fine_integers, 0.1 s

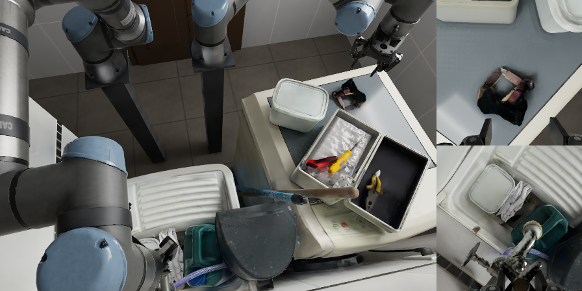R 737 -37 531, 5 3 -100, -62 78 -1, 34. L 264 662 420, 0 0 -100, -71 -71 0, 63. Camera 738 87 1122, -39 7 -92, 19 98 0
73723,-3711,53055,-10199,29097,142,3413,26359,66196,41985,29005,-12049,-19,6326

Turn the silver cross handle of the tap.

73564,-3938,52960,-1842,30844,361,0,26354,66191,41975,29005,-12051,-20,6361
